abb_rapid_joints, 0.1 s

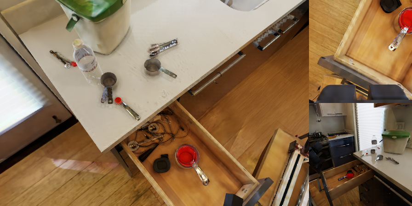R joints 28 70 31 -33 -1 1, 167 95 10, 27 16 -95, 46 -89 -2, 0. Camera 370 238 615, 34 -30 -89, -64 -77 1
MoveAbsJ [28.3,69.6,30.9,-33.0,-1.2,1.1], vmax, fine, tool0;
g_MoveTo 0.0;

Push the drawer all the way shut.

MoveAbsJ [33.8,66.1,25.4,-34.9,2.8,12.0], vmax, fine, tool0;
